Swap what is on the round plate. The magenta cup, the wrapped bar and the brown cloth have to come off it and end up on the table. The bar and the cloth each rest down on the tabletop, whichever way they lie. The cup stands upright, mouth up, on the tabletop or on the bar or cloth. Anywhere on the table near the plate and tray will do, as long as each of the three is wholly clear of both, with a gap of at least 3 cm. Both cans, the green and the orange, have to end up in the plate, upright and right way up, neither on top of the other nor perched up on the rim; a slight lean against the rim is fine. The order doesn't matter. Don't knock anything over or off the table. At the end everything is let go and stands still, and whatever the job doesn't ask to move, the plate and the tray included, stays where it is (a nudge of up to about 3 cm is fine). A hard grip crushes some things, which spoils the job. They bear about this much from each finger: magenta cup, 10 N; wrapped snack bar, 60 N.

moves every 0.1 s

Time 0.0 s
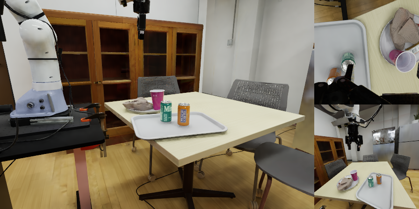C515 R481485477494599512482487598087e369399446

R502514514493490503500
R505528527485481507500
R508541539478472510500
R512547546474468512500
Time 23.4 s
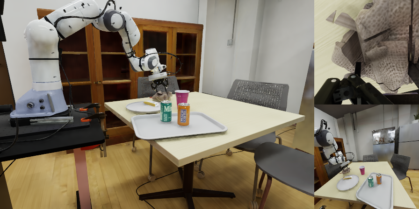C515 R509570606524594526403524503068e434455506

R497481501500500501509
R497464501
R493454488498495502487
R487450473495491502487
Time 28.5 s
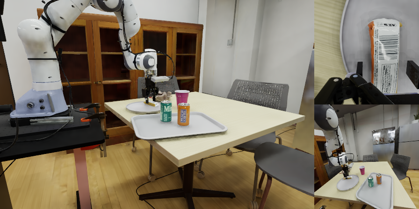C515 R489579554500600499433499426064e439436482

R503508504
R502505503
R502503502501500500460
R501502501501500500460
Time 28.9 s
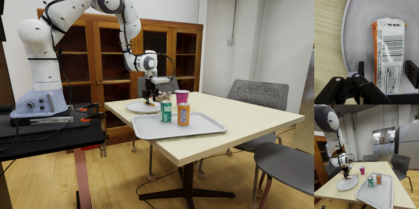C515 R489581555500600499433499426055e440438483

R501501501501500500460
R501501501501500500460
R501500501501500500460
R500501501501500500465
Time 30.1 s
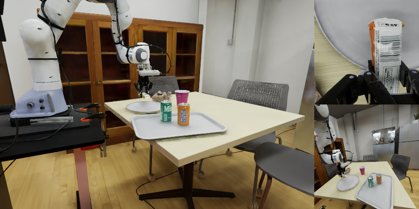C515 R474568560500600501409500458035e429426484

R413486496498542501490
R418490494499542500490
R425496493499540500490
R431500492499538499490
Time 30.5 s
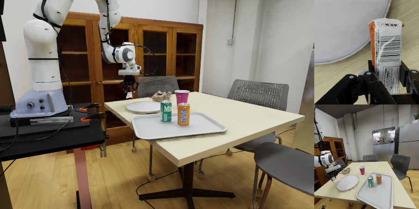C515 R450568563499600500400499497035e418420489

R444509492499527499490
R455516492499517499490
R472520491499509500490
R484523491499504500490
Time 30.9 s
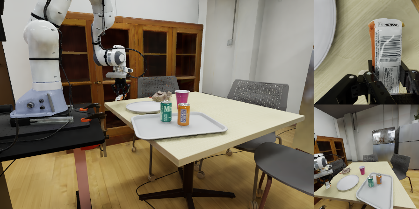C515 R436573563500600500401500514035e413419494

R494523492
R498522494
R499517495
R500512498
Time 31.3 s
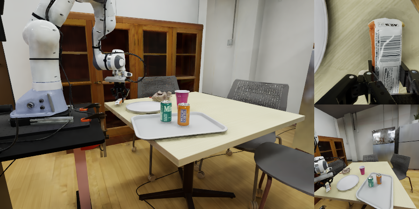C515 R435579561499600500401499515035e415422497

R500508499
R500506500
R500503500
hold
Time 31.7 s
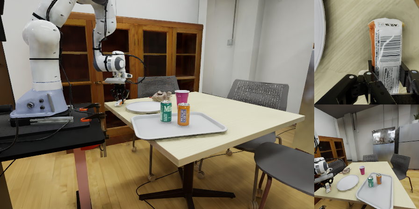C515 R435582561499600500401499515035e416424499

hold
hold
hold
hold
hold
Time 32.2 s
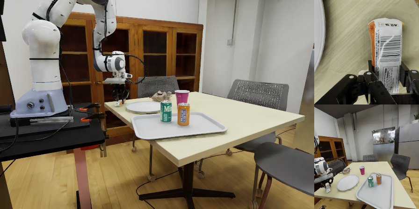C515 R435582561499600500401499516035e416424499

hold
hold
hold
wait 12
R500499499500500499523
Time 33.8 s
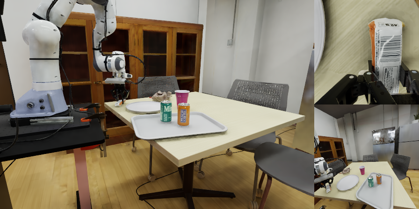C515 R435582561499600500401500516035e415424499

R500499499500500499523
R500499499500500500523
R500498500500500500516
R500480499500501500507
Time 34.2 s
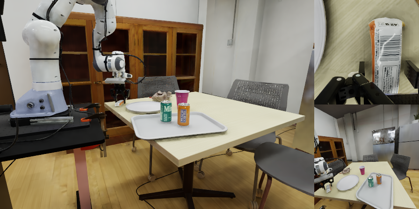C515 R435582561500600499401500516059e415423498

R500462499
R500444497500504500500
R500432493501508501500
R505428483501512501500
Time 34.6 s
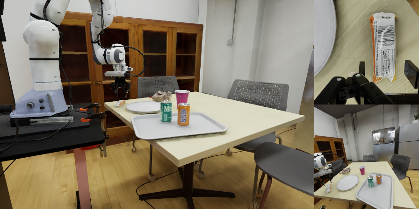C515 R437568562501600499403501522058e410416491

R510428474501515501500
R521438459500518501529
R529448448500519502529
R538467438501520502525
